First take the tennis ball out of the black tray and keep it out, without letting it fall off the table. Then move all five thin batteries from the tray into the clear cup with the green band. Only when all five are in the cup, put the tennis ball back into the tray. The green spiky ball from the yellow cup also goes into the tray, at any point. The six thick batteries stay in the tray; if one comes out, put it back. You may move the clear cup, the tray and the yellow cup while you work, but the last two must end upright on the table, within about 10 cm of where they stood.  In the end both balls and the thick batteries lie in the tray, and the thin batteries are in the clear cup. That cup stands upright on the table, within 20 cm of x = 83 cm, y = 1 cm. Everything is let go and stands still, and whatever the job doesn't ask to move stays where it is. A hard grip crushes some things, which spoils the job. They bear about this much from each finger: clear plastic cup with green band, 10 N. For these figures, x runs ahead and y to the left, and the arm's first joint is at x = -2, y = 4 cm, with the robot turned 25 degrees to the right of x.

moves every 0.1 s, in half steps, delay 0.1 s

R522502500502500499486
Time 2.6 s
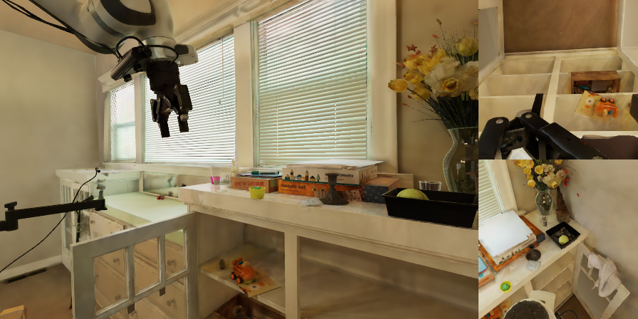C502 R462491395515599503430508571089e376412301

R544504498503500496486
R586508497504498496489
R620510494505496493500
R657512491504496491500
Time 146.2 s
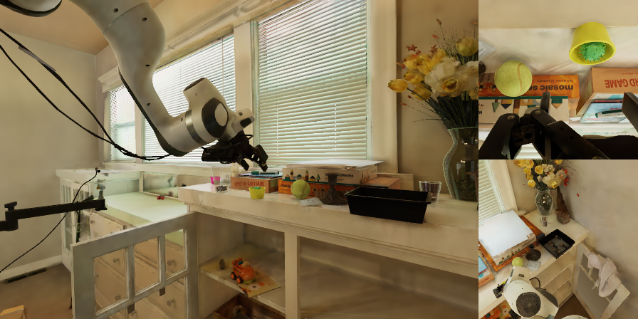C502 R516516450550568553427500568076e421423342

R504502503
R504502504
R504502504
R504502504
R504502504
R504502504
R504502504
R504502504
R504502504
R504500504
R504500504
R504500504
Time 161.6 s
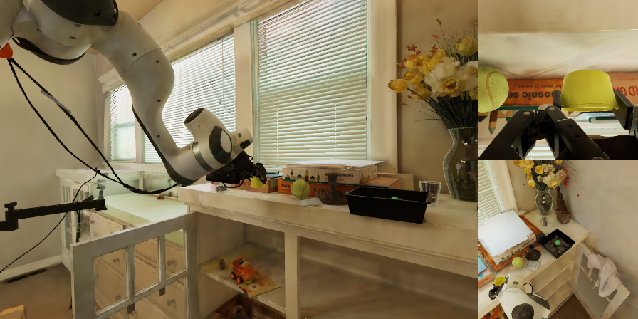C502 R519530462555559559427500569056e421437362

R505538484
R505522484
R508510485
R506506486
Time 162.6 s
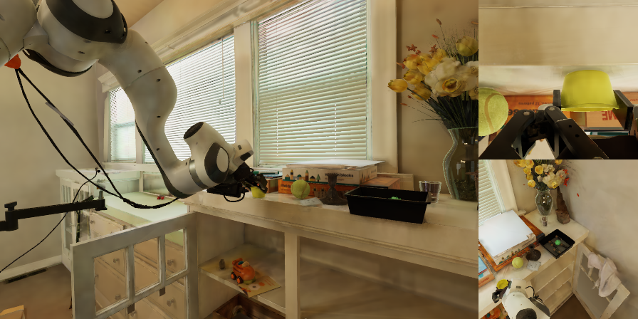C502 R519535462556557560427500568056e422441365

R502506486
R501506488498500501520
R497506490499500503520
R496506493499500503520
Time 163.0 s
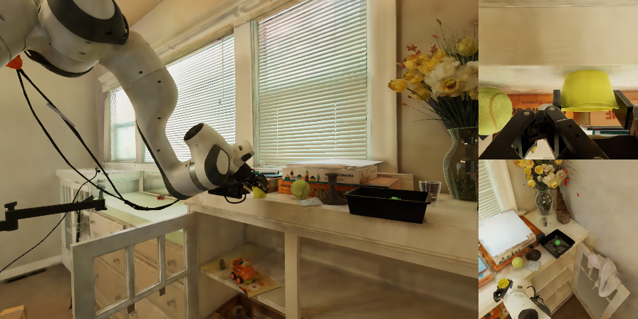C502 R520536461557556560427500568063e423441365

R496500496498500501514
R497490504500500500505
R496484506
R497484508
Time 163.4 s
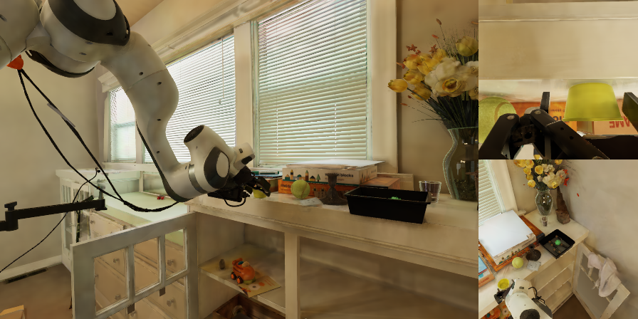C502 R520538459556558559427500569077e423441364

R496484506
R498488505
R499492503
hold
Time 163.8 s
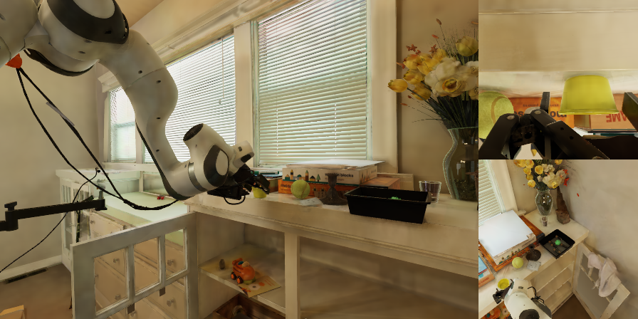C502 R519536460556557560427500568077e423440364

hold
R503504496
R503504496
hold
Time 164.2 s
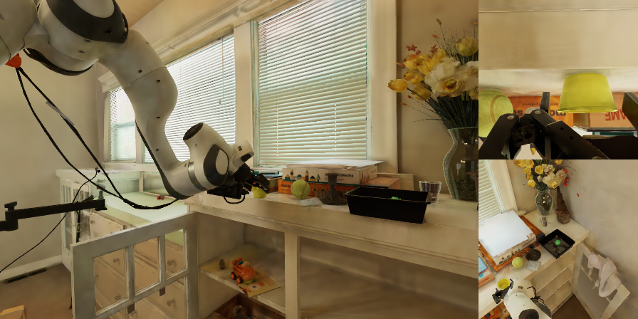C502 R519536460556557560427500568077e423440364

hold
hold
hold
R496480496
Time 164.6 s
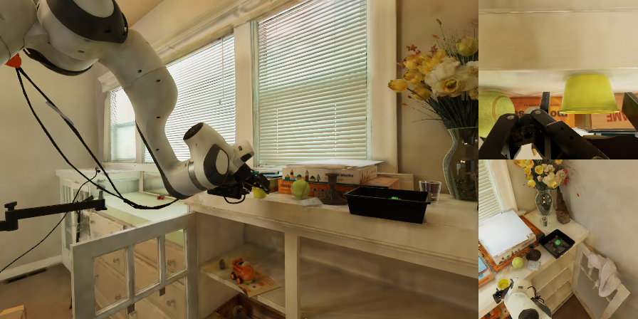C502 R519536460556557560427500569077e423440364

R492458493
R492426484497500504500
R491402473494498505500
R526406458477496521500
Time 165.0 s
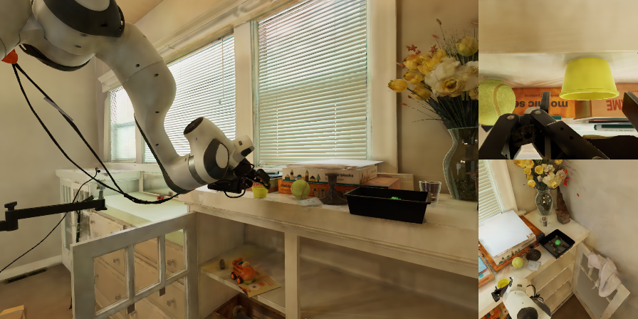C502 R520528460557558559428501569077e423436359

R546430450470496529500
R563442448471496530500e582464369
R596442450463494534500e592494393
R616444455458490537500e595524430
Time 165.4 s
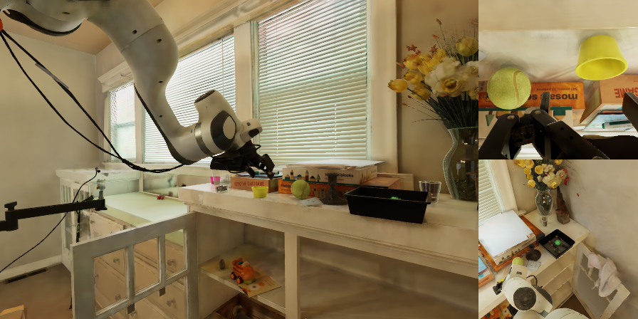C502 R527521451545577545427502569077e430430345

R616452469461490538500
R607462486469490536500
R590482506479492530500
R579502519487494527500
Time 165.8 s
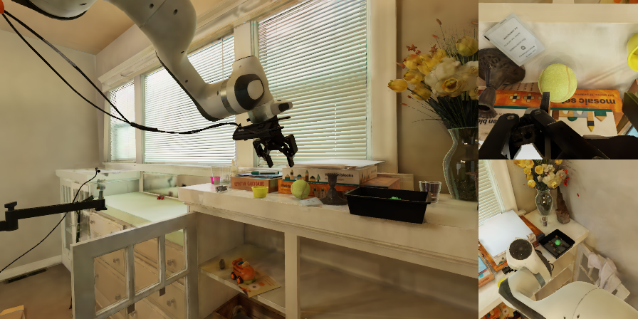C502 R538513443532590529425505566077e437432340

R565512523494496519500
R556512523498496514500
R542508521502498508500
R530504521504498504500
